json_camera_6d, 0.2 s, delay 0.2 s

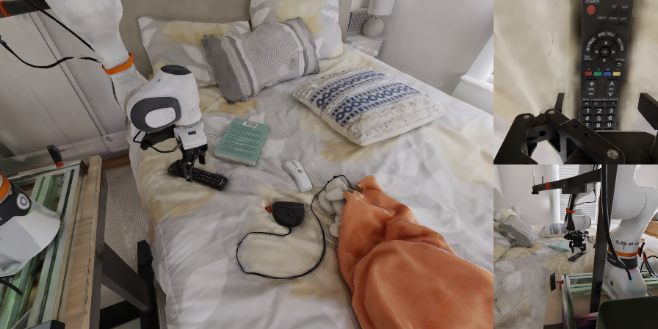R -171 26 768, -2 72 69, 34 -65 68, 86. Camera 590, -1 -71 -71
{"arm": {"position": [-0.171, 0.026, 0.768], "rotation": [-0.939, -0.251, 0.236, 0.344, -0.647, 0.681], "gripper": 0.086}}

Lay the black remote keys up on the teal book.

{"arm": {"position": [-0.170, 0.034, 0.775], "rotation": [-0.937, -0.245, 0.249, 0.349, -0.651, 0.674], "gripper": 0.086}}
